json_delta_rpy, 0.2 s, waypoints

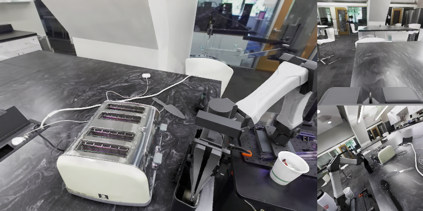R 356 440 135, 16 99 -6, 99 -16 0, 3. Camera 393 621 496, 23 -78 -59, -95 -30 3

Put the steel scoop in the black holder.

{"arm": {"position": {"x": 1.2, "y": -1.6, "z": -5.6}, "rotation": {"roll": -0.4, "pitch": 0.6, "yaw": -0.5}, "grip": 0.00}}
